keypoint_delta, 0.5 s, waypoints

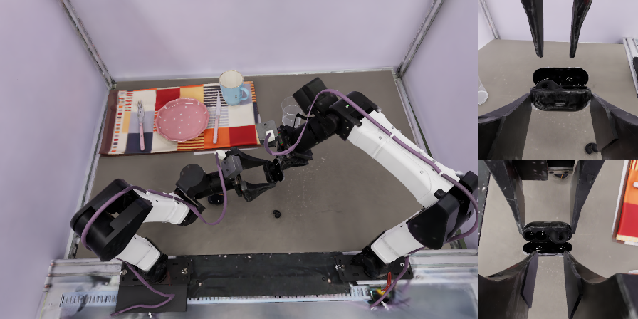R 74 712 402, -68 73 -8, -20 -9 98, 31. L 39 759 392, 97 -14 22, 23 6 -97, 67. Camera 951, -4 87 50, 100 5 0

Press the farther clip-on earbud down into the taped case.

R501500499501497487497499495 L500500500491498539510503460
